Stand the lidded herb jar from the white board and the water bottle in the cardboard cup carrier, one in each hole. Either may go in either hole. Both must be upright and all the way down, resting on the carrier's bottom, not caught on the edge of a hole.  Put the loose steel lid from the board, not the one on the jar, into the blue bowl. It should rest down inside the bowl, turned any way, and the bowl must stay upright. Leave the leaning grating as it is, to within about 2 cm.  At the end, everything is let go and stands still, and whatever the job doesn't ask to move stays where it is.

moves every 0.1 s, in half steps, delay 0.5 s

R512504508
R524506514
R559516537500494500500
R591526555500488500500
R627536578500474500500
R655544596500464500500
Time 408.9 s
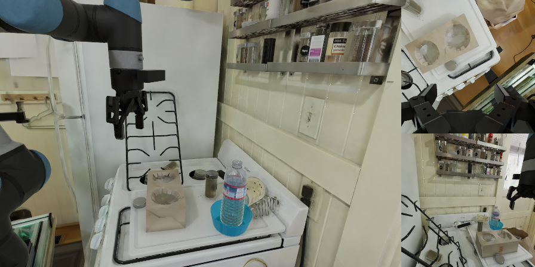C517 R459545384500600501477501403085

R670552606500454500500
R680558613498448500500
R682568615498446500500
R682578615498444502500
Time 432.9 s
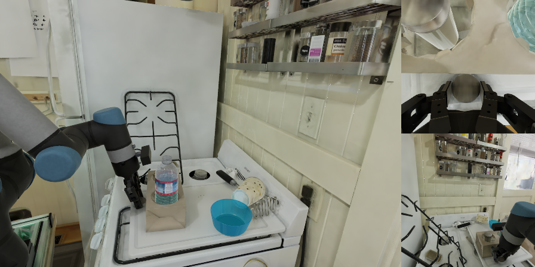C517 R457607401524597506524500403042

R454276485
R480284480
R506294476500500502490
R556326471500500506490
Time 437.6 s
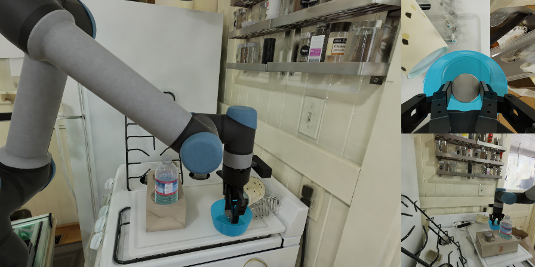C517 R529603382500600500524500403042

hold
R500498500502500500514
R500498500500500500511
R500498500500500500511
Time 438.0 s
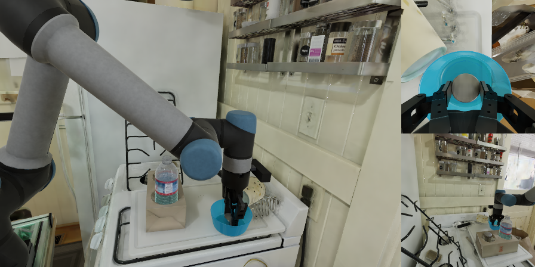C517 R529605382500600500524500403042

R500498500500500500511
R500484500500500500511
R500468500
R502424500
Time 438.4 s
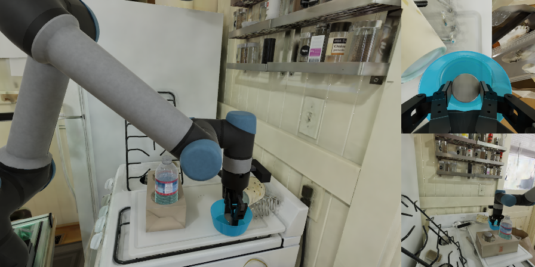C517 R529605382500600500524500403042

R502386500
R502346500
R502318500
R502320500500500498533
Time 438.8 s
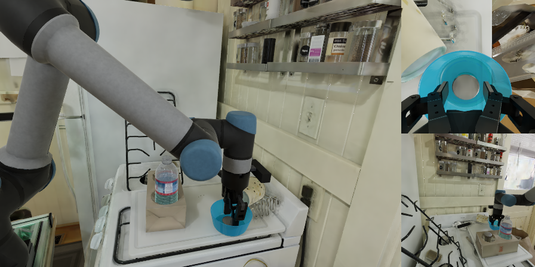C517 R529604382499600500524500403052

R502330500500500498533
R500366500500500498533
R500396500500500498533
R500432500500500498524
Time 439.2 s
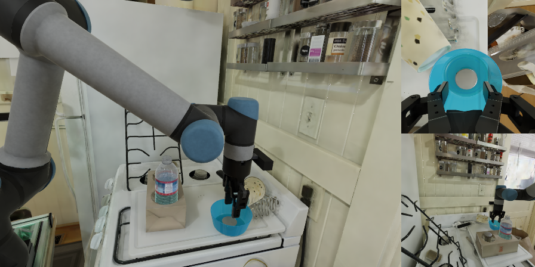C517 R529588382499600500524500403052

R500458500500500498509
R502476500
R502486500
R502490500
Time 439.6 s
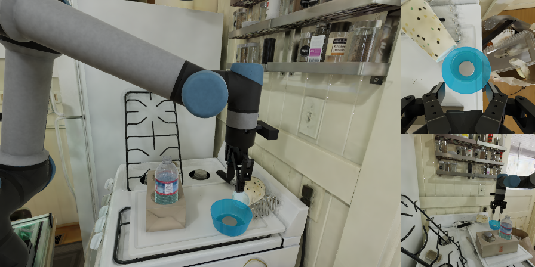C517 R529573382500600500524500403077

R502492500
R502494500
R502496500
hold
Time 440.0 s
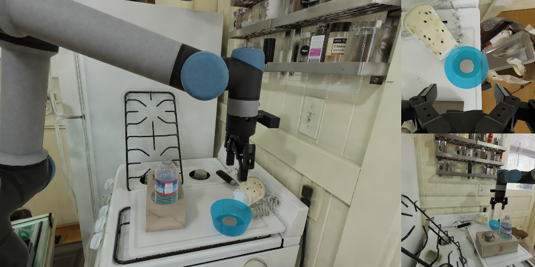C517 R529568382500600500524500403085

hold
hold
hold
hold
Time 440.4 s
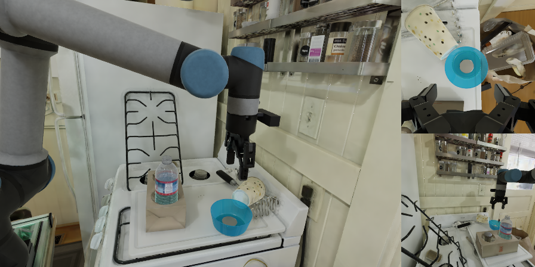C517 R529567382500600500524500403085

hold
hold
hold
hold
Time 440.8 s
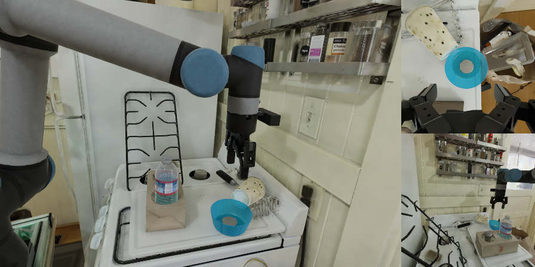C517 R529567382500600500524500403085

hold
hold
hold
hold
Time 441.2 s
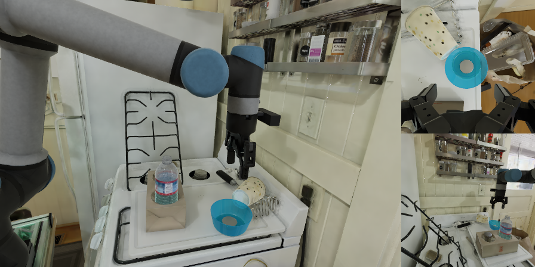C517 R529567382500600500524500403085

hold
hold
hold
hold
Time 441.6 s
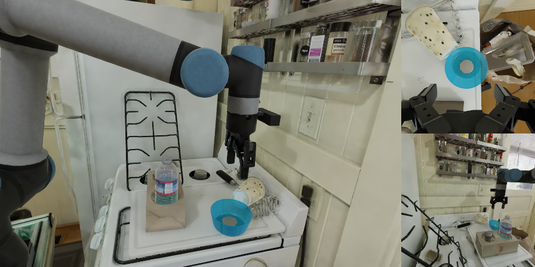C517 R529567382500600500524500403085

done
